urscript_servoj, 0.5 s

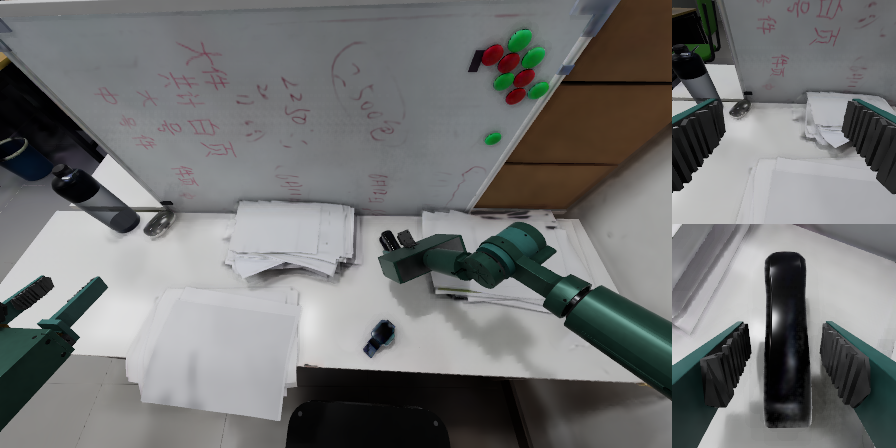R joints -58 97 73 -35 -3 35 12, 549 -57 39, 49 24 -84, 42 -91 -1, 49. L joints 117 99 -91 -120 26 27 -24, 354 466 285, 92 0 -39, 1 -100 3, 80. Camera 257 55 634, 53 7 -85, 5 -100 -4
servoj([-1.0138, 1.6996, 1.2707, -0.6164, -0.0474, 0.6051, 0.2071]) # right
rq_move(99) # right
servoj([2.0405, 1.7229, -1.5911, -2.0969, 0.4558, 0.4766, -0.4121]) # left
rq_move(0) # left

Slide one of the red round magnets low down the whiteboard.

servoj([-1.0875, 1.6206, 1.2285, -1.0240, 0.0600, 0.8881, 0.2120]) # right
rq_move(96) # right
